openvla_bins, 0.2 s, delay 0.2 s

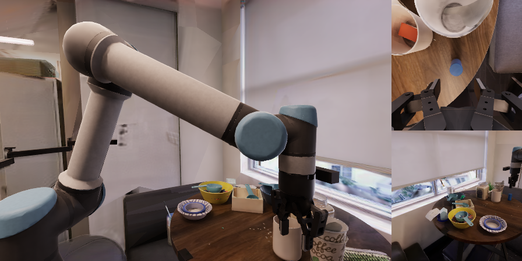R 233 247 450, 1 100 6, 36 6 -93, 52. Camera 414, -1 -100 -6

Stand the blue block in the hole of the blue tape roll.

128 140 129 128 128 128 157
